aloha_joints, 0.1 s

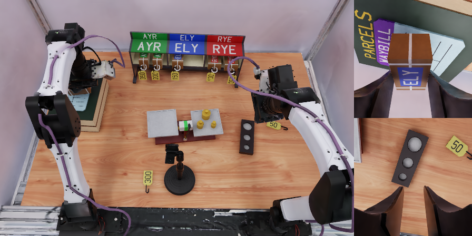R joints 9 80 68 -50 -2 -2, 309 -253 168, 47 10 -88, 22 -98 1, 30. L joints 5 124 123 -82 -3 86, 438 390 162, 12 6 -99, -98 -16 -13, 44. Camera -164 16 965, 50 1 -86, 2 -100 0
[0.082, 2.164, 2.146, -1.428, -0.048, 1.496, 0.48, 0.162, 1.398, 1.192, -0.869, -0.040, -0.043, 0.32]

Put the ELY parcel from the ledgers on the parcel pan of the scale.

[-0.088, 2.072, 2.094, -1.530, -0.038, 1.219, 0.34, 0.162, 1.398, 1.192, -0.869, -0.040, -0.043, 0.33]
